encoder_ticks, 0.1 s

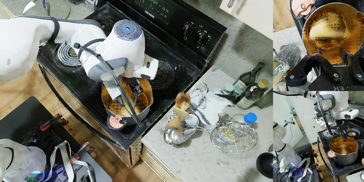R joints -15 -3 -4 -134 3 133 -1, 483 -153 213, 4 3 -100, 34 94 4, 49. Camera 208 -416 936, 34 29 -89, 66 -75 1
1881,2017,2005,521,2077,3566,2037,49

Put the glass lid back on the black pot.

1902,2069,2028,573,2072,3552,2073,49
